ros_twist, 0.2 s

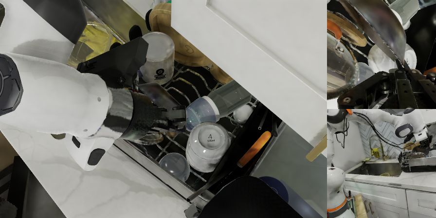R 736 -47 186, 60 16 -78, 80 -13 58, 4. Camera 692 -313 780, 3 46 -89, 100 -7 0

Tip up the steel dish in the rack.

twist: {linear: {x: -0.004, y: 0.001, z: 0.006}, angular: {x: 0.03, y: 0.01, z: 0.02}}
gripper: {position: 0.000}
